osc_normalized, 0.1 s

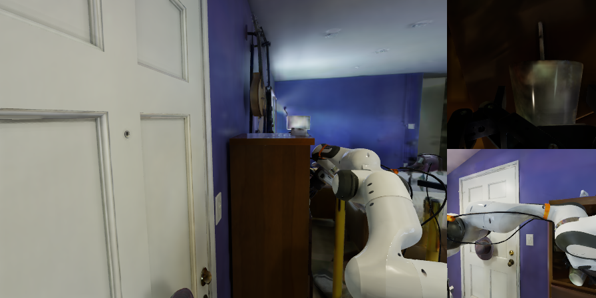R 689 369 -354, -22 59 -78, 92 -15 -37, 88. Camera -619 115 106, 87 47 -13, 47 -88 -3

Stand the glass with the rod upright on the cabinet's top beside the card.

[0.001, -0.001, 0.002, 0.000, 0.000, 0.000, -1.00]
